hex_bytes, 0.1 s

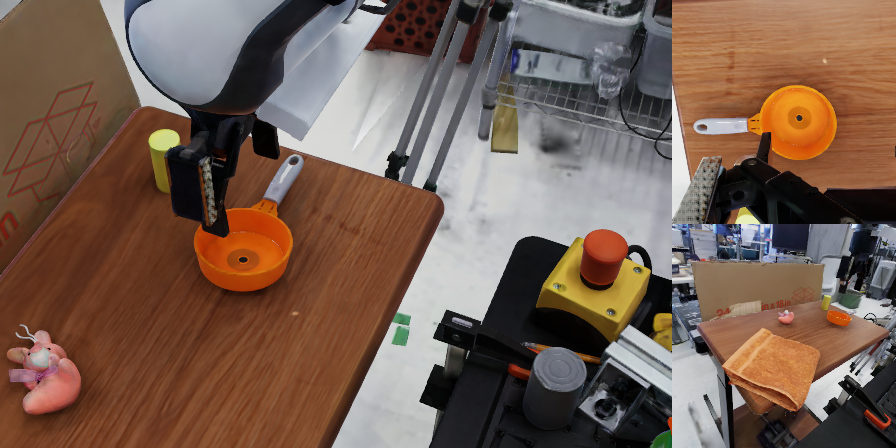R -76 627 579, 5 100 0, -40 2 -91, 88. Camera 755, 0 75 66, 100 0 0

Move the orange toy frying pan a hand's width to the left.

7DF8018358087FC7FD000
